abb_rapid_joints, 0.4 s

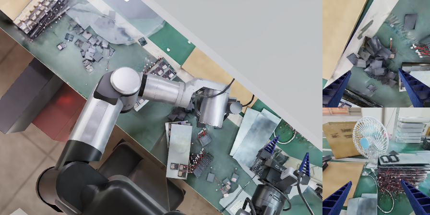R joints 10 -20 5 -136 -9 41 -81, 442 -221 240, 96 14 -25, 15 -99 2, 103. L joints -66 31 -64 -82 62 86 78, 371 75 61, 1 0 -100, -79 -62 -1, 99. Camera 264 170 1228, 1 0 -100, 64 -77 0
T_ROB_R: MoveAbsJ [9.8,-20.1,4.6,-135.8,-9.4,40.7,-81.2], vmax, fine, tool0;
T_ROB_R: g_MoveTo 103.4;
T_ROB_L: MoveAbsJ [-66.0,31.2,-63.7,-81.9,62.5,85.8,78.3], vmax, fine, tool0;
T_ROB_L: g_MoveTo 99.1;

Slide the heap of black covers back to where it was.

T_ROB_L: MoveAbsJ [-65.3,31.2,-63.9,-81.7,62.1,85.1,78.8], vmax, fine, tool0;
T_ROB_L: g_MoveTo 99.5;
